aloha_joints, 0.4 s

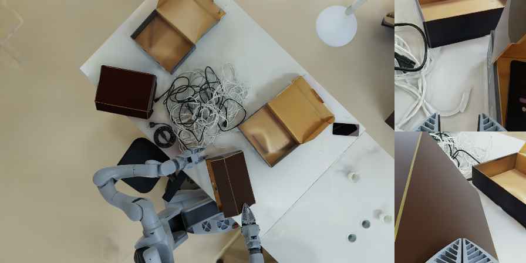R joints -37 -63 -47 -121 54 -39 41, 223 28 226, 14 82 -55, 99 -17 0, 0. L joints 146 31 -54 -156 -79 56 23, 94 381 124, 72 2 -69, 4 -100 0, 38. Base. Camera 111 486 2033, -1 1 -100, 95 -30 -2
[2.546, 0.538, -0.947, -2.726, -1.373, 0.981, 0.410, 0.32, -0.647, -1.100, -0.826, -2.108, 0.946, -0.687, 0.714, 0.00, 0.000, 0.000, 0.000]

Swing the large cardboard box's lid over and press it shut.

[2.599, 0.413, -0.994, -2.737, -1.289, 0.903, 0.329, 0.33, -0.669, -1.133, -0.830, -2.201, 0.945, -0.715, 0.691, 0.00, 0.000, 0.000, 0.000]
